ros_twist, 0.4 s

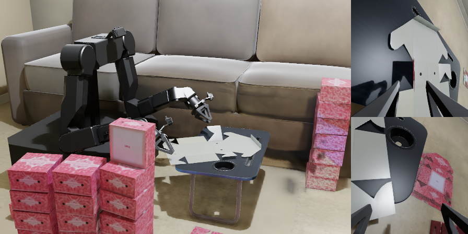R 444 -226 314, 80 1 -60, 29 -88 38, 99. L 502 151 332, 75 -19 -63, 38 -66 65, 39. Camera 992 -1665 1029, -32 88 -34, 94 34 0

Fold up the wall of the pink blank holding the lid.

right_twist: {linear: {x: 0.000, y: 0.000, z: 0.000}, angular: {x: 0.00, y: 0.00, z: 0.00}}
right_gripper: {position: 0.099}
left_twist: {linear: {x: 0.010, y: -0.012, z: -0.015}, angular: {x: 0.00, y: 0.00, z: -0.02}}
left_gripper: {position: 0.040}
